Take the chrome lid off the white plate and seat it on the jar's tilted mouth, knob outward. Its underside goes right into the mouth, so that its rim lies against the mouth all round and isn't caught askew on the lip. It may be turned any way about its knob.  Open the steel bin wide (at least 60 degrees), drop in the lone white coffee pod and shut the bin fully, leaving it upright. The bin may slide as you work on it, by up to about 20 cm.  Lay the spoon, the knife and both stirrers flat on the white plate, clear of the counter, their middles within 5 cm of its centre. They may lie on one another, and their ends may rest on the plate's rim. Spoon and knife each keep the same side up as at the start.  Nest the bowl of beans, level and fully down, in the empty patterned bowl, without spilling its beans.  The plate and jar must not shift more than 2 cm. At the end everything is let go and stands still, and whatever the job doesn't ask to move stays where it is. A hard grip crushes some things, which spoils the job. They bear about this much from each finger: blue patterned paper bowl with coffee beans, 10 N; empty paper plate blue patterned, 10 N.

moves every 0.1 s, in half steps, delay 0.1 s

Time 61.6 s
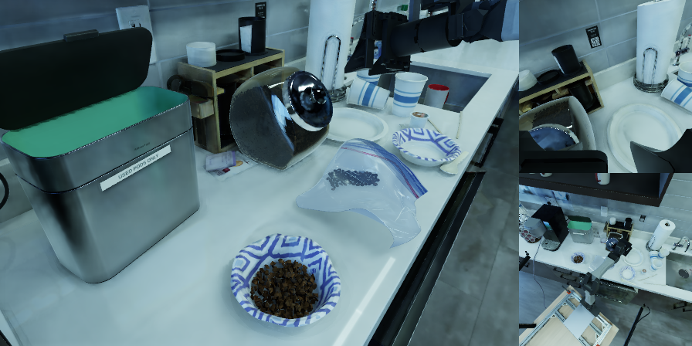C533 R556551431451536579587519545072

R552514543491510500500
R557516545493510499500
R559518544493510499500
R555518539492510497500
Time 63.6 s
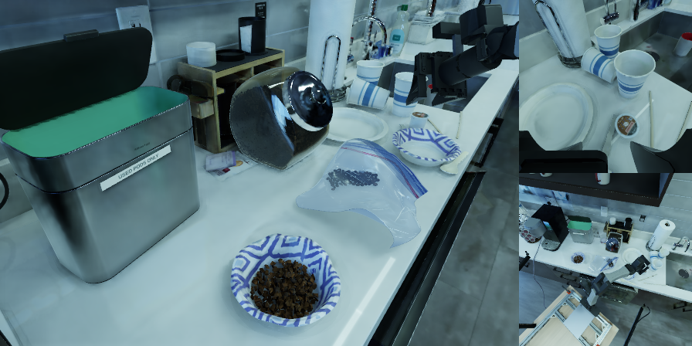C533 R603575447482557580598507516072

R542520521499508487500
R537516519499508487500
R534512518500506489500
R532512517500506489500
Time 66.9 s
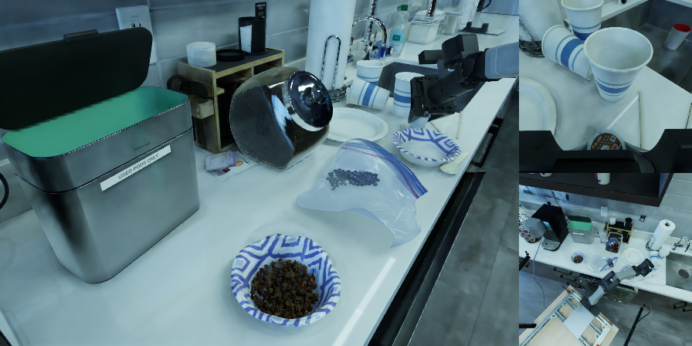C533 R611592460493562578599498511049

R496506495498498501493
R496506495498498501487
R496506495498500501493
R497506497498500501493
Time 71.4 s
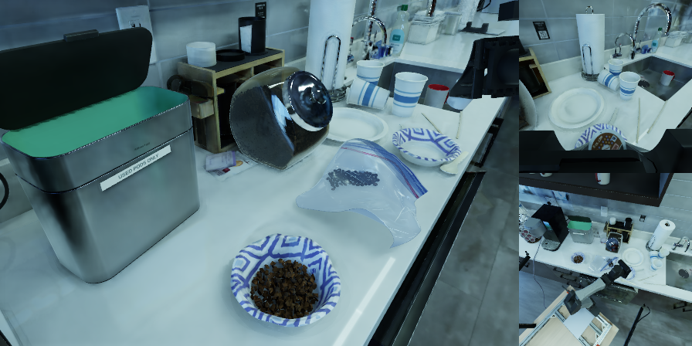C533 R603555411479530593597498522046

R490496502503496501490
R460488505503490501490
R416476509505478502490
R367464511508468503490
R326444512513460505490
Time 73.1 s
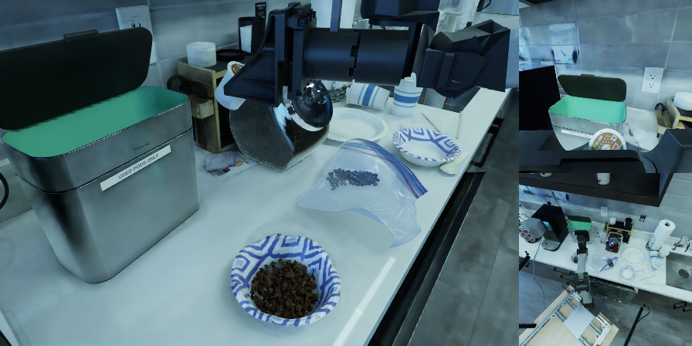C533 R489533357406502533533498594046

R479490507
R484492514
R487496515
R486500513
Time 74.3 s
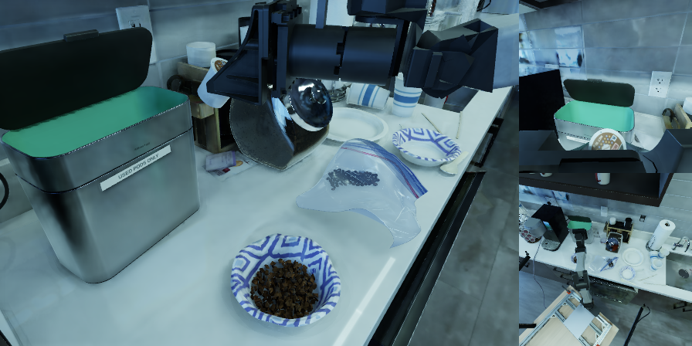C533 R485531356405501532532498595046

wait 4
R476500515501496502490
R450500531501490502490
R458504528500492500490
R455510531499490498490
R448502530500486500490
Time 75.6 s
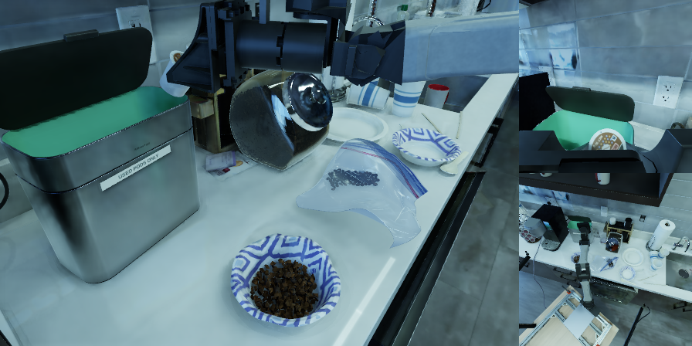C533 R467532369404500527527498596046

R462502508499490503490
R469502503499492503490
R472500501
R472502501
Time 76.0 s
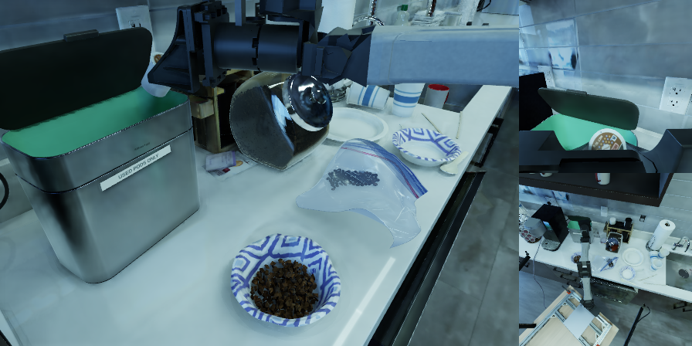C533 R462533371403499525525498597046

R476506500
R478508499
R479508496
R480506496
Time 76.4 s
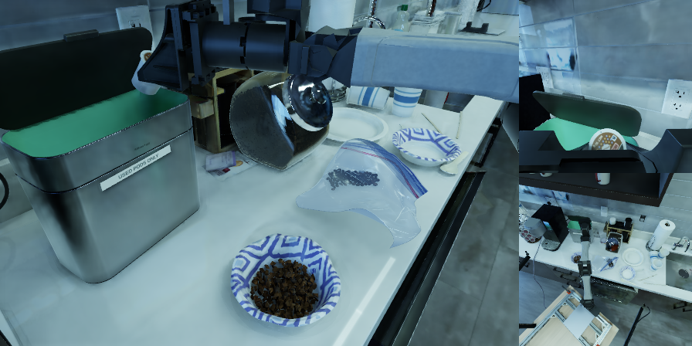C533 R458533372403499525525498597046

R480504496
R483504497499498503490
R488504497499498503529
R492508497498498501529
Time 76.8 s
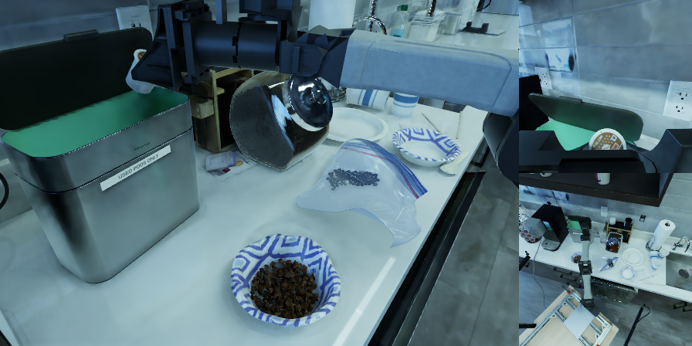C533 R456533373403499525525498597049

R493504494498496501521
R495504494
R495508494
R496512495
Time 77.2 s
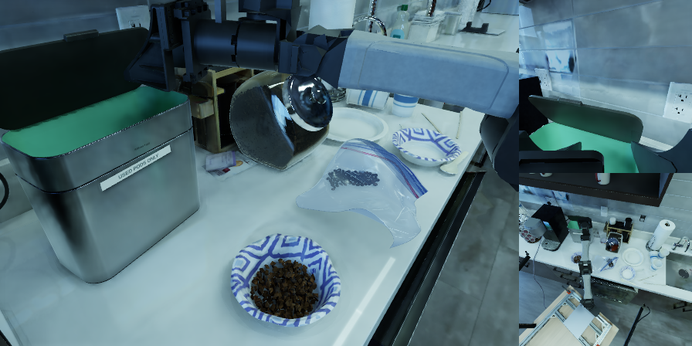C533 R455532373403497525525498597074

R496512495
R496512495
R498508496
R499504498
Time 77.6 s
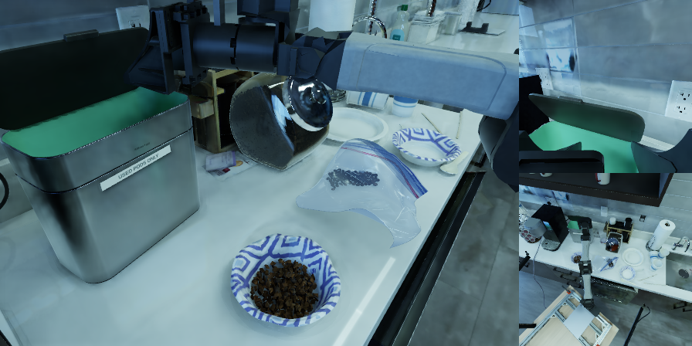C533 R455533373403498524524498597074

hold
hold
hold
R510492507501498508500
R518480512505494515500
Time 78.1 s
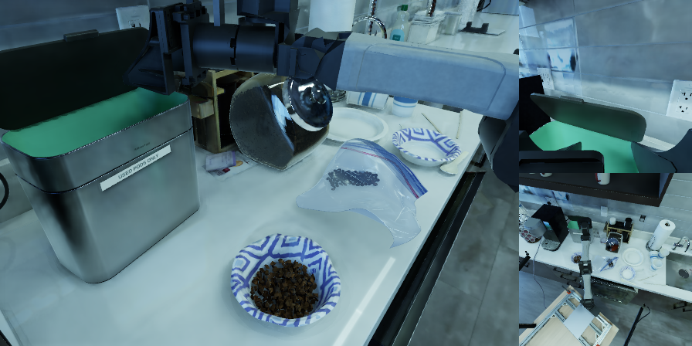C533 R454533373403495523523498597074

R536480512503492516500
R555450521505492520500
R572414525506490528500
R578394522508490533500
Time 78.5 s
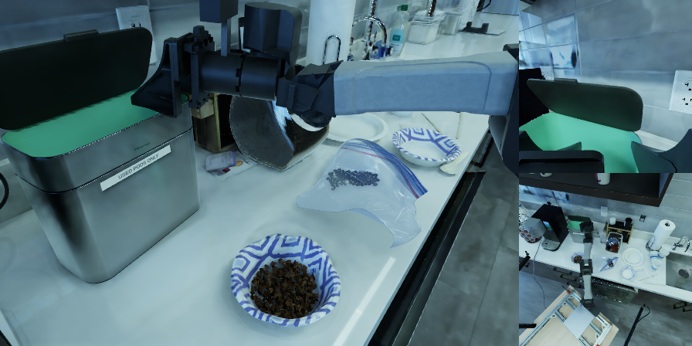C533 R456540376402491519520499598074

R571404517508488532500
R558426511505488526500
R526448508503490523500
R501458508503494521500
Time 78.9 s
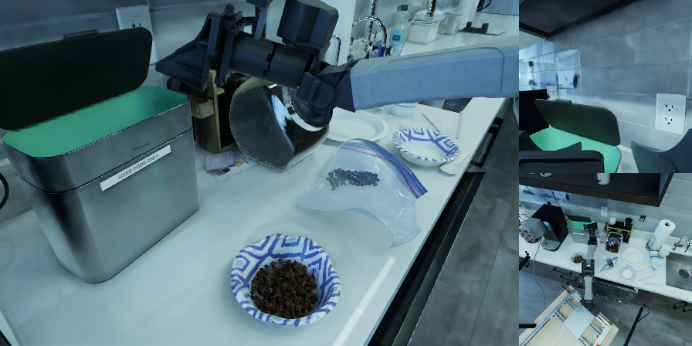C533 R464530382405473515516499599074

R478462505503496521500
R460478509501498517500
R456492504499500512500
R458492499500500509500
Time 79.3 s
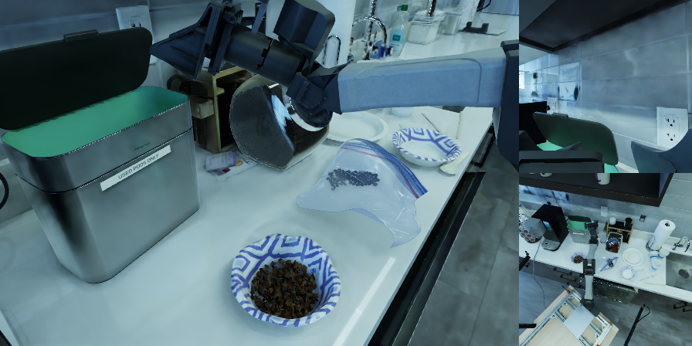C533 R460526384408463512514498599074

R460478485500500509500
R464464474502502510500
R485466467501502502500
R502476466500504496500
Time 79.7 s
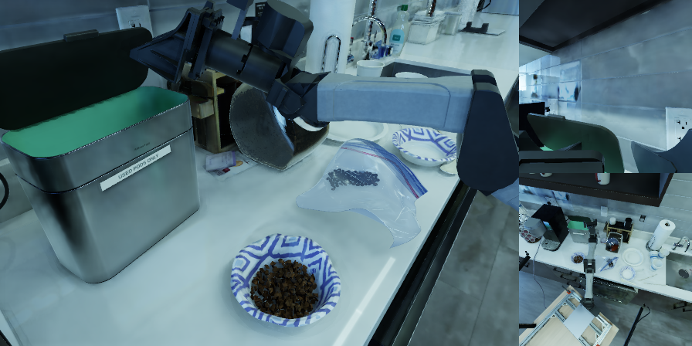C533 R453527382408462511512499599074

R517484468500506489500
R529472467501506487500
R538452459504504489500
R542442453506502493500
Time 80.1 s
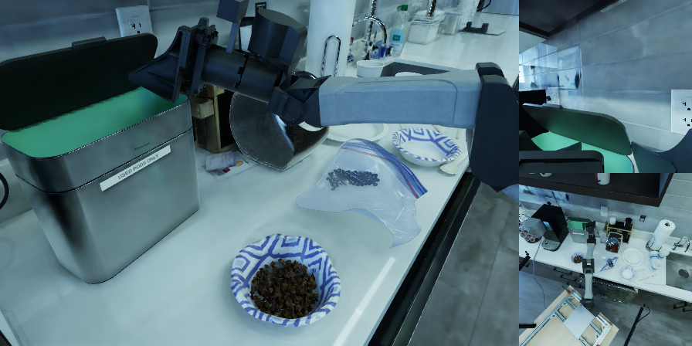C533 R453535380405473513513502599074

R543448450507502492500
R542458451507500490500
R545460454507500492500
R549458454505500496500
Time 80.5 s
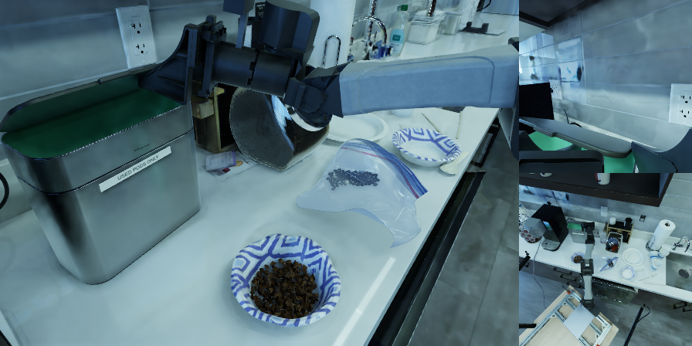C533 R458535376403482514515501599074

R557452455
R564444456504498500500
R569420463506498504492
R575398467505498506492
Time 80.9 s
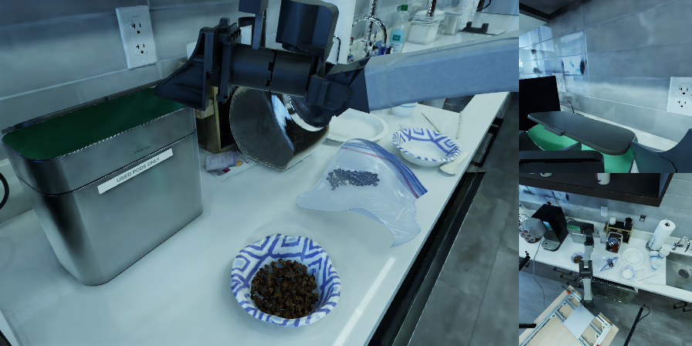C533 R465537371402488515515501599071

R587380483505504506489
R596370499507510506491
R598386518506518504483
R599408539505526502489
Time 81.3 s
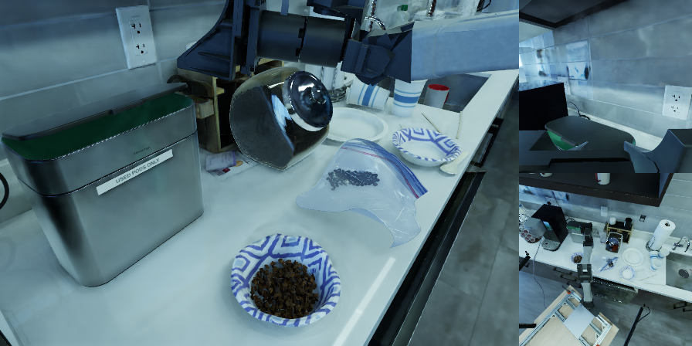C533 R477523368402489515515501599048

R594434548504528498494
R573456540504524498506
R565460532506522499484
R563460524506520499487
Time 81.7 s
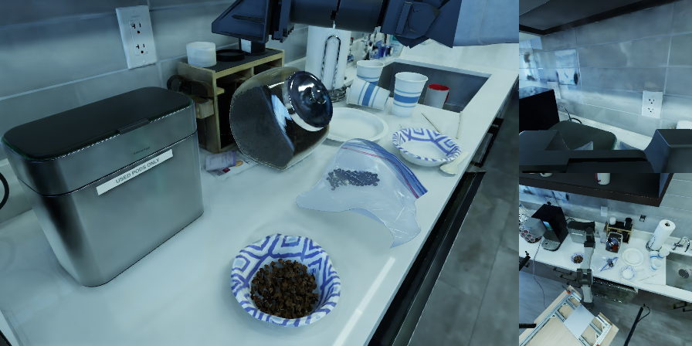C533 R485517374403492525525502597036

R564458522506520499500
R562450521508518503505
R558450516508516503500
R551458512505514502500
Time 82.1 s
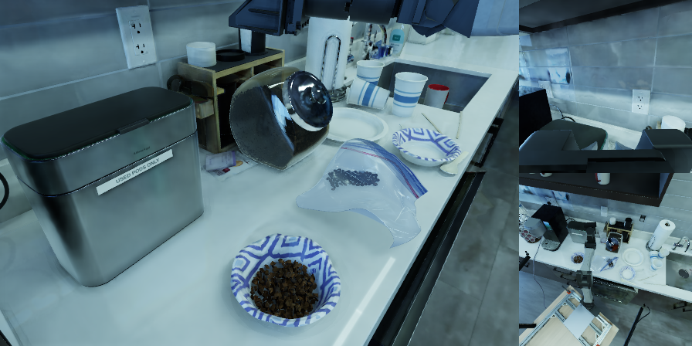C533 R491516377405494530530501595027

R547464512505514502500
R544466511505512502500
R547466512507512501500
R546466510507512501500
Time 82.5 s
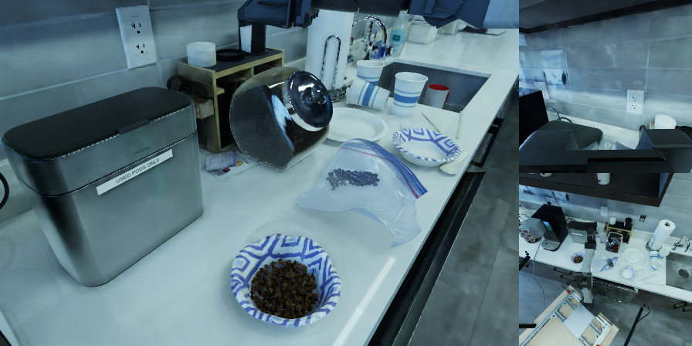C533 R494514378406494534534501594027

R543464507508510503500
R537466505506510504500
R534470502506508504500
R532472503505508502500
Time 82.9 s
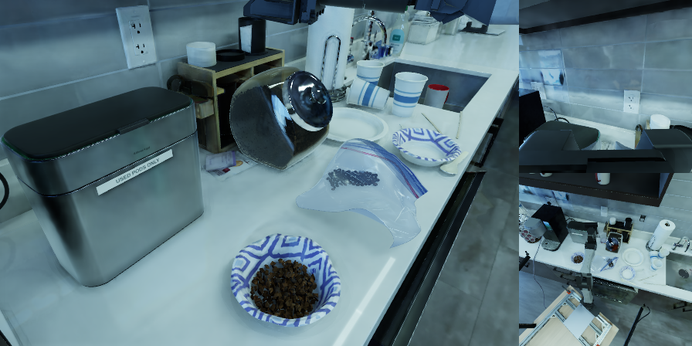C533 R496513379407494535535500594027

R531472501505508502500
R531468501506508504500
R527468501506506504500
R516478502505504502500
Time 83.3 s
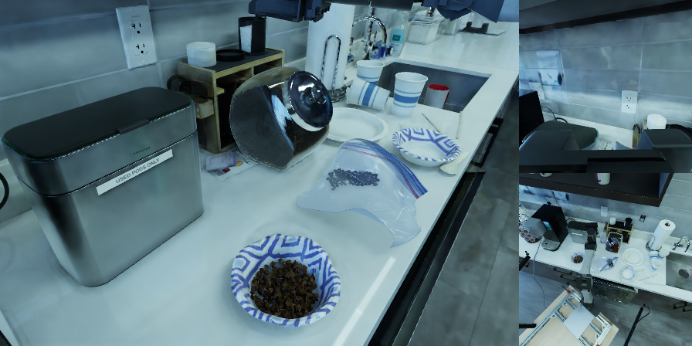C533 R498511379407494537537500593027

R505496502
R497508503
R496512502
R496510500
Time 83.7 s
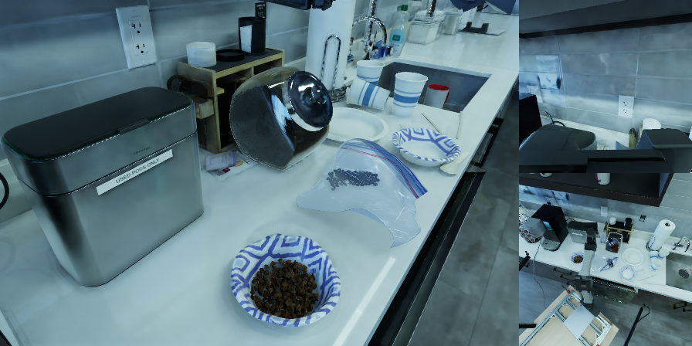C533 R500508379408491538539498592027

R496510500
R496508500
R496508500
R496508500
R496508500
R496506500
R501514513495502498500
R519536546484512494500
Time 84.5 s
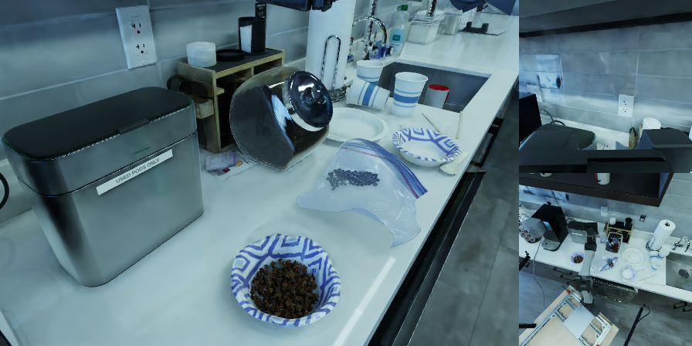C533 R500509379408492538539498592027

R550570596468528488500
R587604645451546483500
R628634679435566481500
R669654692424582486500
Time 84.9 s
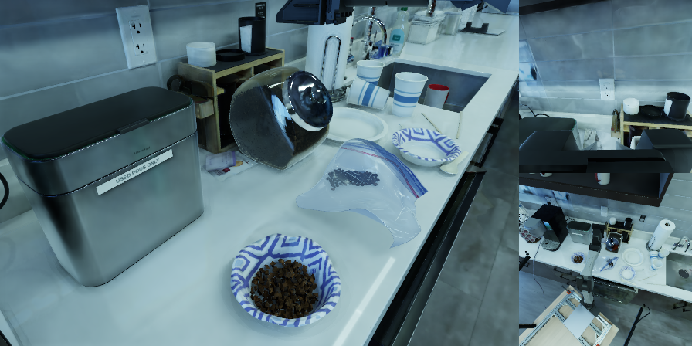C533 R511520395416509553554508584027

R710662686417596491500
R648606620445570500500
R668602602446578502500
R707612581440590503500
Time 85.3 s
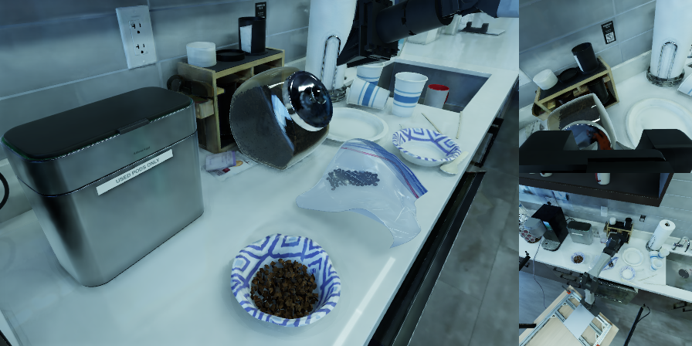C533 R545545421450543575587525544027

R762632571429610503500
R694582562459588505500
R685570536465588505500
R683566502463588506500
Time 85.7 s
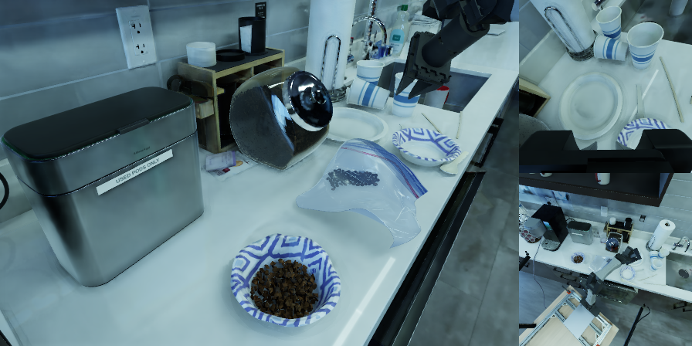C533 R584564429491570571596526487027

R704574481458594504500
R700560483468594501500
R649542480478576499500
R587524489489552500500
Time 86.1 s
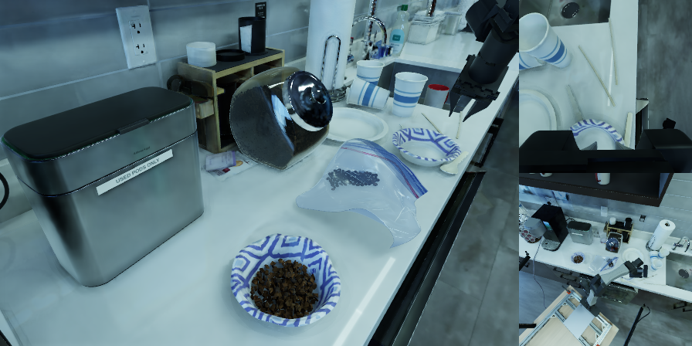C533 R617575422521585548578515440027

R534510502498528501500
R509504509503514501500
R500502511503508501500
R500502509
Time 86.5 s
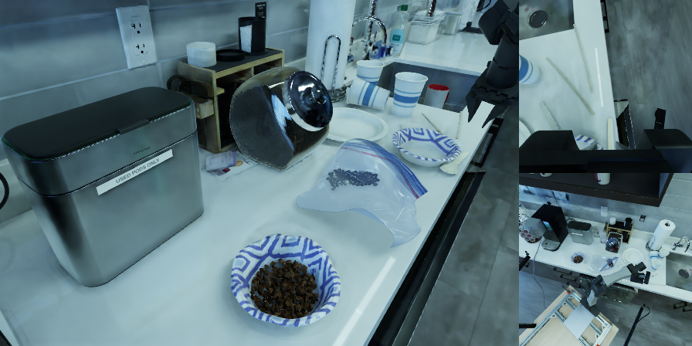C533 R624577420528587541569512428027

R498502510
R498502510
R498502510
R499498507
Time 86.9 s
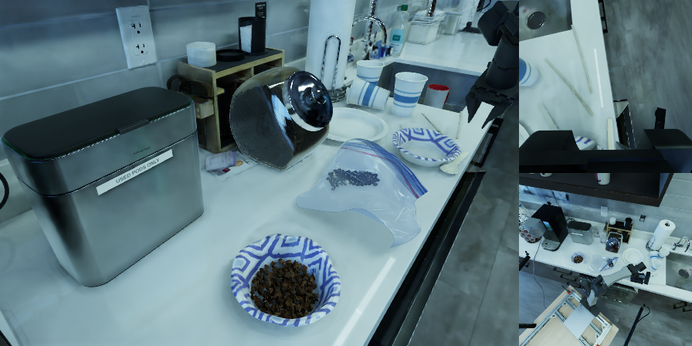C533 R624578420529587540567512427027

R499492507
R499490507
R499490507
R500494504
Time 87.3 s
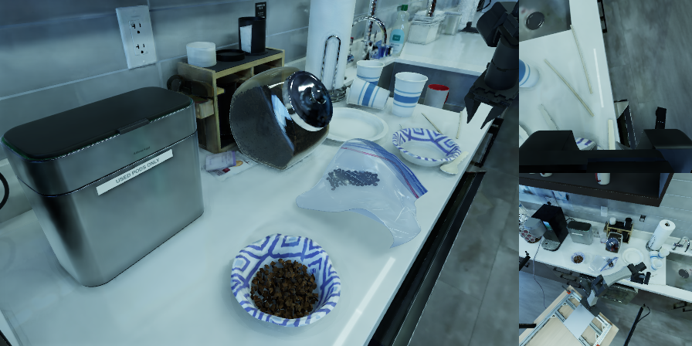C533 R624577421529587541567513426027

hold
hold
hold
R505516506496496500500
R510532513490492498500
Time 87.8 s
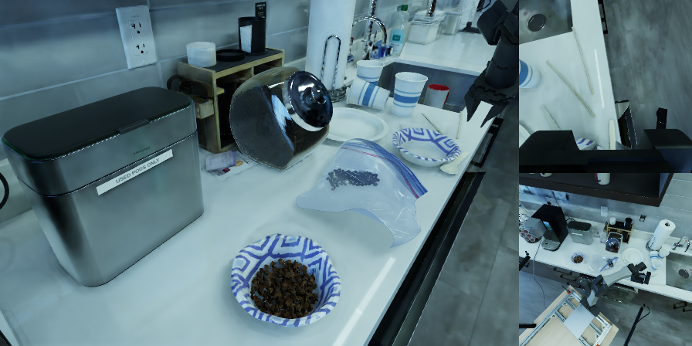C533 R624577422529587541567513426027

R511544515486490498496
R515546513486490498500
R510530509491492500500
R506522504492492501500
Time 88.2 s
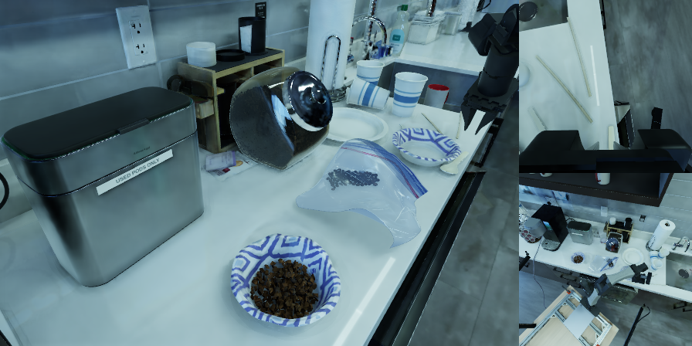C533 R626584424530589536568506427022

R502520504495494502500
R499522503495494502500
R500520500495496502500
R499518498495496502500
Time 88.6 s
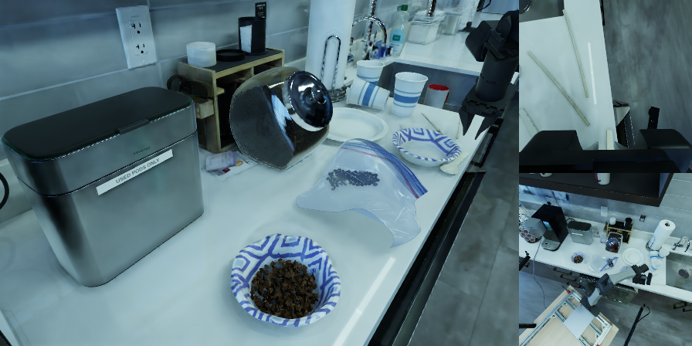C533 R627587424530590533569504428023

R500518500495496502500
R498520501495496502500
R498522501495496502500
R499520498495496502500
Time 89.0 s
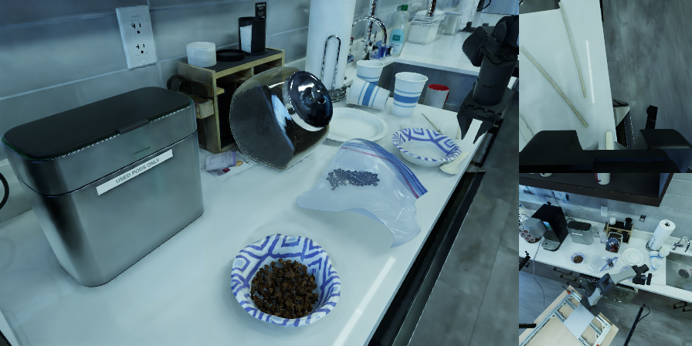C533 R627590424530590531569502428023

R499512498497496503500
R500506500
R498506501
R500506500
R497506499
R498506501
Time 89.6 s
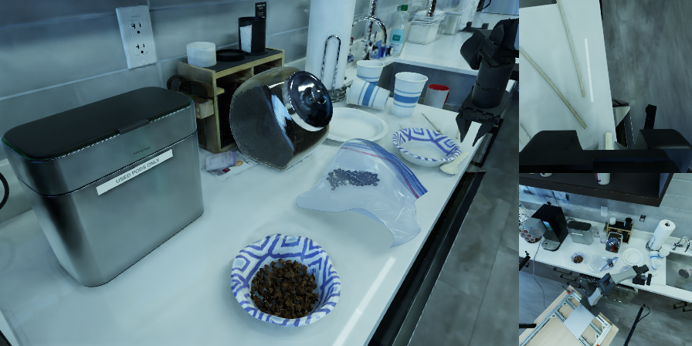C533 R627591424530591530569501428023

R499506498
R499506498
R498504496
R500504496
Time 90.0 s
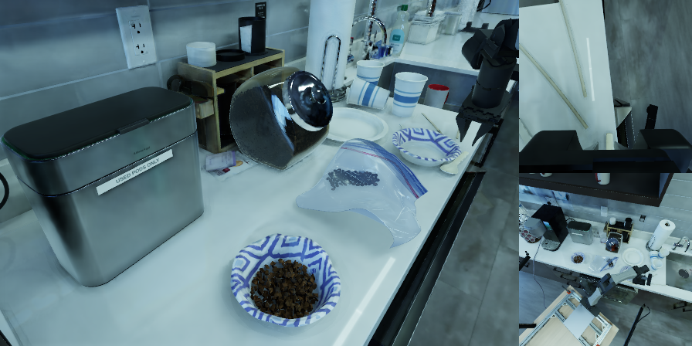C533 R627591425528591531570502429023

R500504496
R501504497
R501504497
R503510497496500500500
R505516498
R508518499495500498500
R505512498
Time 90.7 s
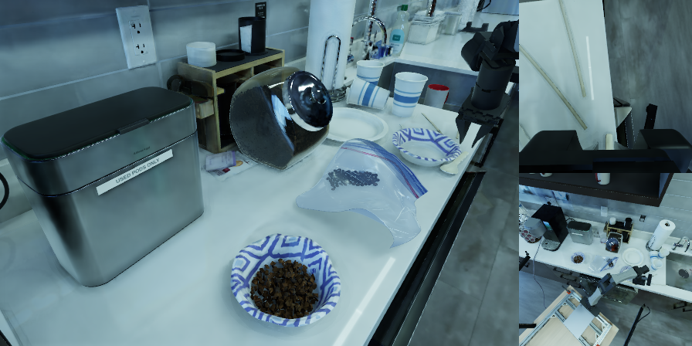C533 R627593424528592529571501429023

R504506498
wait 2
R501512497496500500500
R501522497493502499500
R503530497491502500500
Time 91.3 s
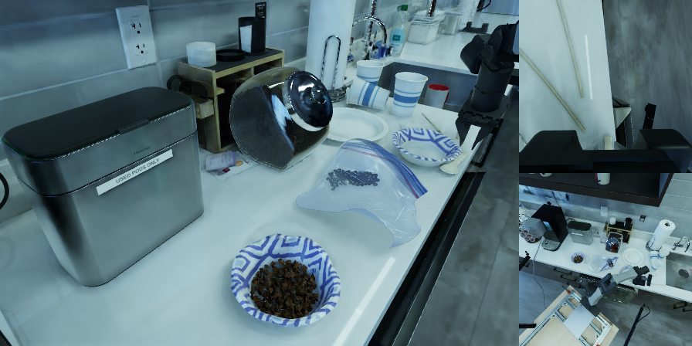C533 R627594424528592528571500429023

R503532497491500500500
R501516497
R501510497
R501510497
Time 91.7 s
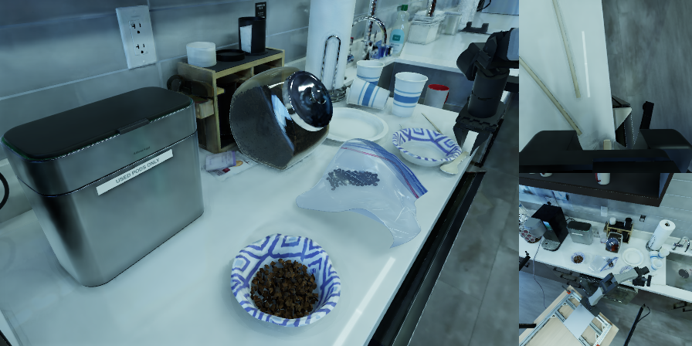C533 R627598424528593525571498429023

R501510497
R501510497497502499495
R501510497497502499495
R503510497496502500490
R503510497495500498492
R503510497497500497493
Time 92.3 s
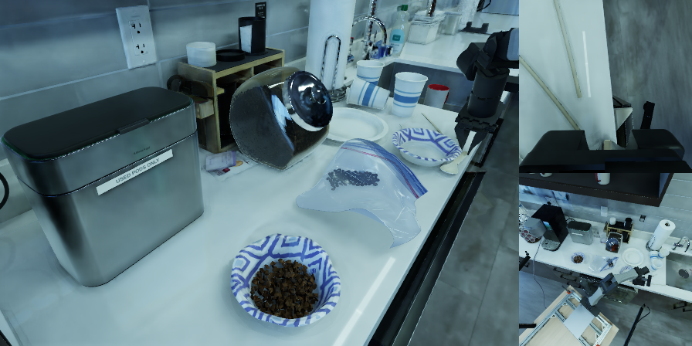C533 R627598424527593526571499430008

R505510496497502497495
R505510496497502497495
R505510496497500497495
R505494498499500498505
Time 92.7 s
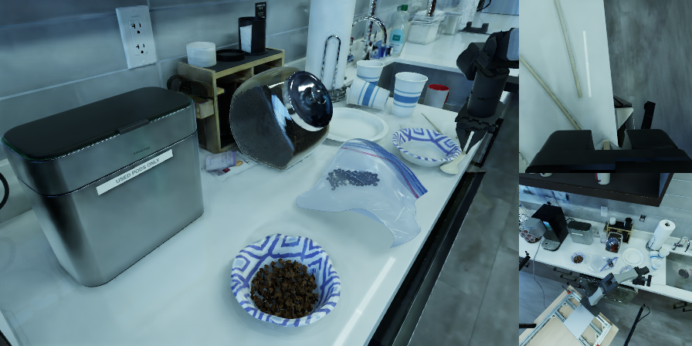C533 R627598424527593526571499430008

R505480498504500498500
R516470497507500497500
R524460496510500498500
R540454487512500497500
R556448479512500497500
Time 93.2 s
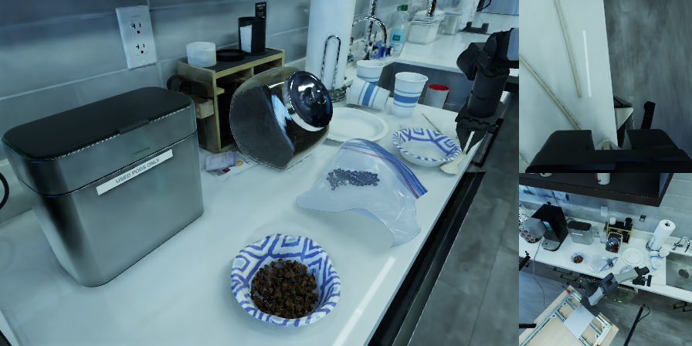C533 R627598424527593526571499430008

R553424481518500496500
R537402490527500497500
R509368500539496498500
R492342506546496499500
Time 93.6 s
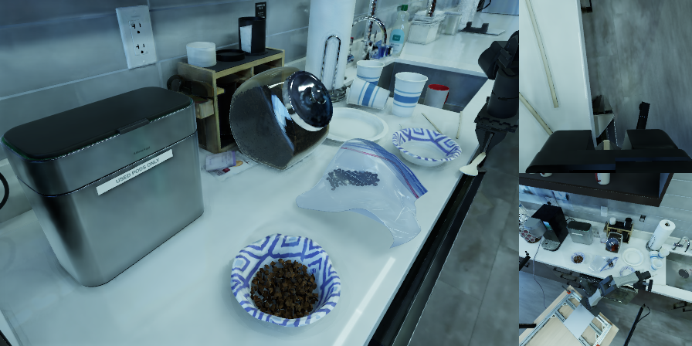C533 R636595420529592526569498428008

R490366507539496500500
R491404504529496500500
R491438504520498500500
R492450506516498502500
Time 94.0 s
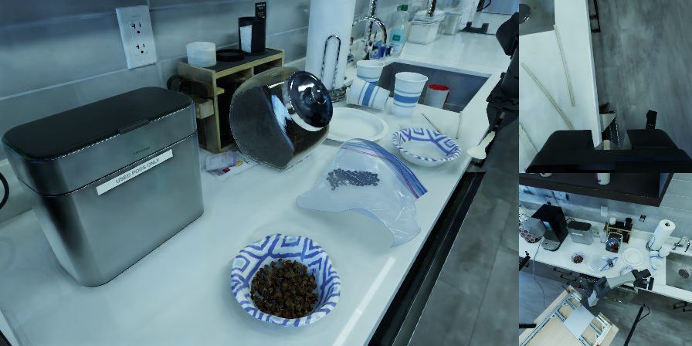C533 R636583420529589536569506428008

R492450506516498502500
R492450506516496502500
R491450504516496502500
R491456504513498501500
R492474501507498501500
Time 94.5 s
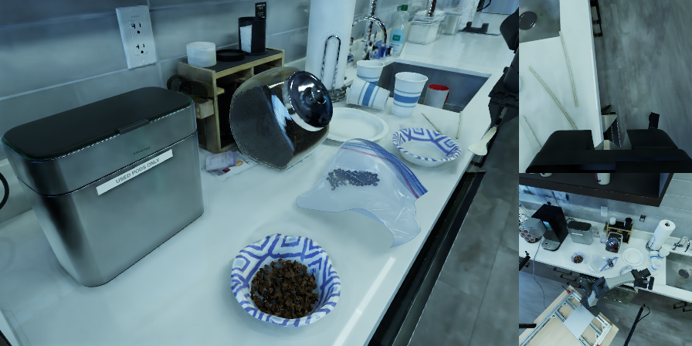C533 R636579421530587540570509429008

R493494503
R495502502
R497502503
R497502503
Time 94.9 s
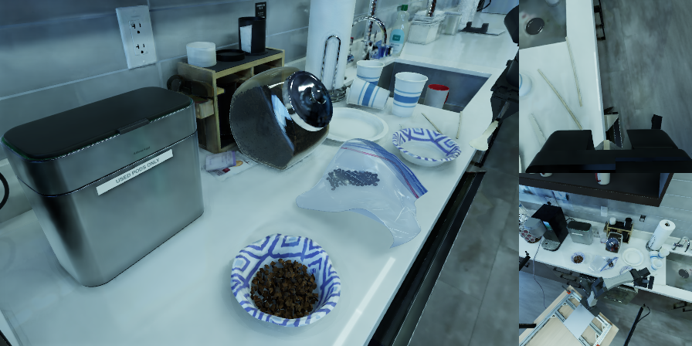C533 R636576421529586542570511430008

hold
hold
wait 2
R500504500
R500506500
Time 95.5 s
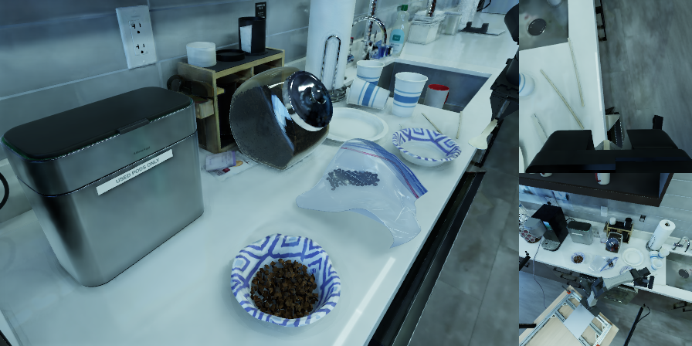C533 R635576421529586543570512430008

R500508500
R500506500
R500506500
R500506500
R500504500
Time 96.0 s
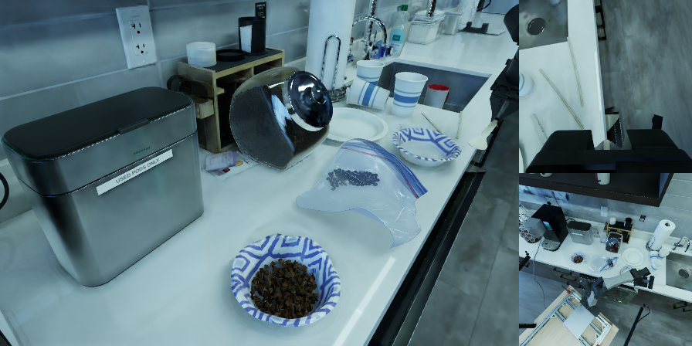C533 R635576421529586543570511430008

hold
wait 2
R478488514505488498500
R454474529509476496500
R446468535510470498500
